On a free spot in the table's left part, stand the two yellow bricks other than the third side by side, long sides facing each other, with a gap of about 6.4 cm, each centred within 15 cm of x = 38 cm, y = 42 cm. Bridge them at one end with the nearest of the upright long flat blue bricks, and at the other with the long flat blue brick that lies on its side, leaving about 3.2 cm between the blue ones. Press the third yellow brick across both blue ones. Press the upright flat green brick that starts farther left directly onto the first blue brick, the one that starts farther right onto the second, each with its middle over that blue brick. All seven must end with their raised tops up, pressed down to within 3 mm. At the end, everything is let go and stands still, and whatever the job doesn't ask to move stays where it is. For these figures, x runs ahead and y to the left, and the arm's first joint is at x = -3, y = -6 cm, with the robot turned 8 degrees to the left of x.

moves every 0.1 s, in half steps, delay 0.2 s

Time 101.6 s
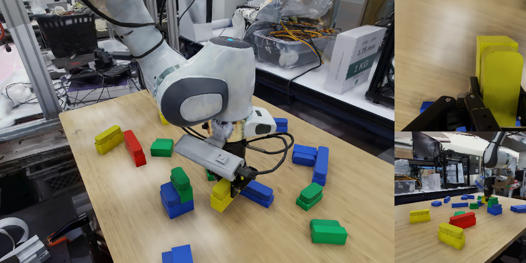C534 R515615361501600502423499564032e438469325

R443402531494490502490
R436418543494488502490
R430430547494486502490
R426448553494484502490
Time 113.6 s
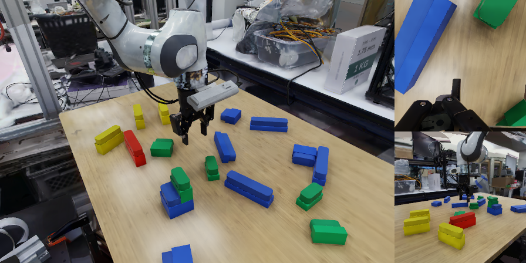C534 R497612407501600498423500437065e439473334

R544492420502482502500
R544492420502482502500
R544492422504482502500
R545492424504482502500
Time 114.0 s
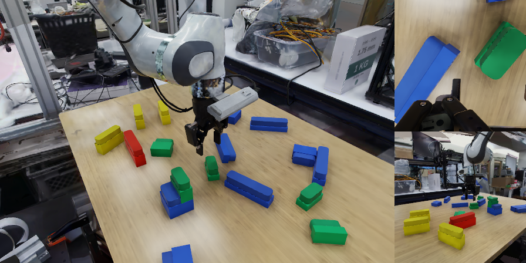C534 R506612395501600498428499431065e442473330

R545494424504484502500
R547496426504484502500
R528496451504488502500
R526498459504488502500
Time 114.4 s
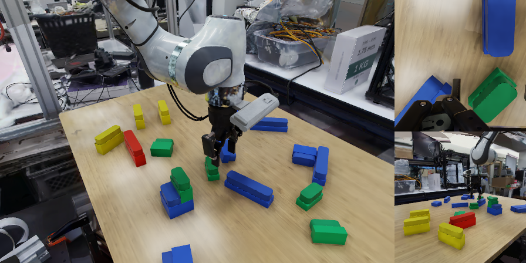C534 R516612384501600498433499426065e445473326

R522498465504488502500
R524500467504488502500
R521500475504492502500
R519504479504494502500
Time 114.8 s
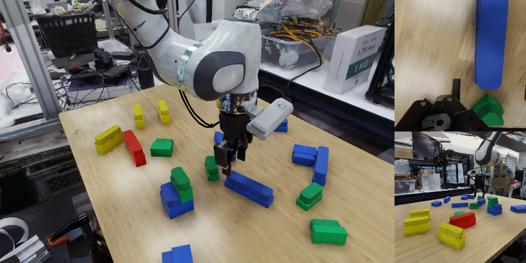C534 R521612376501600498437499422065e446473324

R515508485504494504500
R513510487504494504500
R512512489504494504500
R512510489504494502500
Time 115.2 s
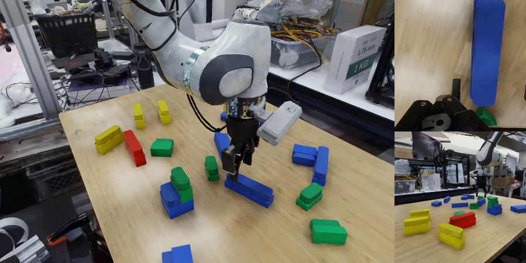C534 R524613372501600498439499420065e447474322

R510508490504494502500
R512508491504494502500
R510506492504496502500
R508506496
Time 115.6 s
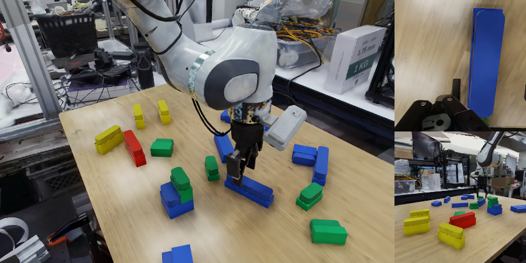C534 R526614370500600498441499419065e449475322

R504504498
hold
hold
hold
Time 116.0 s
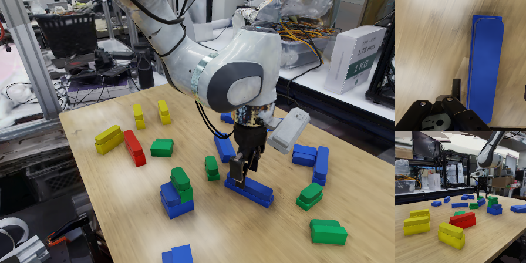C534 R528615368500600498442498419065e450475322

R506518504504504502500
R510534506504512502500
R512542505504514502500
R510544506502512500500
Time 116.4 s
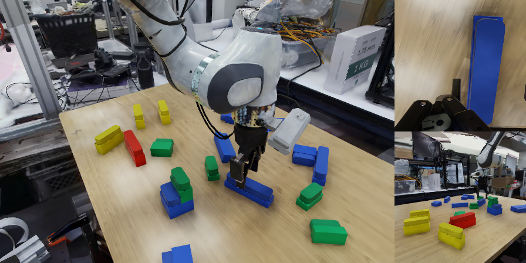C534 R528616369500600499441499419065e450476322

R506540506502508500500
R502532508500506500500
R500524506
R500520506
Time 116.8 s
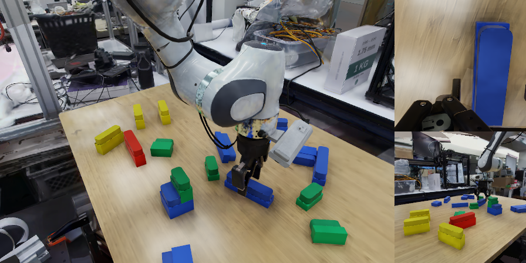C534 R529622368500600500438500421065e454479323

R500518506
R500520506
R500518504
R500512504
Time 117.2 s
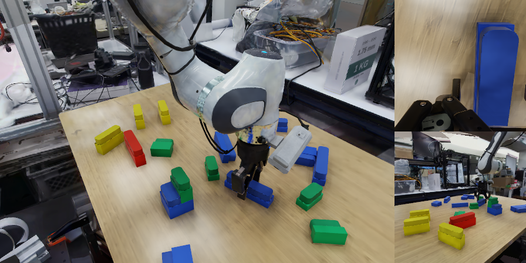C534 R529625369499600501438500422065e456481323

R500506504
R500502504
hold
R500500502498502498460
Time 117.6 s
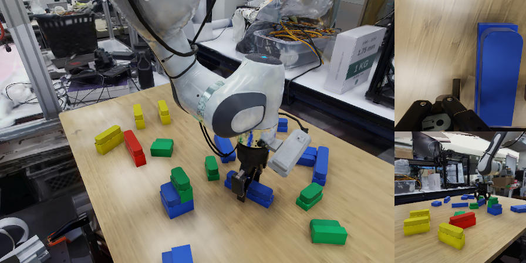C534 R529627369499600501437500422065e457482324

R500500500498500498460
R500500498500500500460
R500500498500500500460
R500500498500500500460
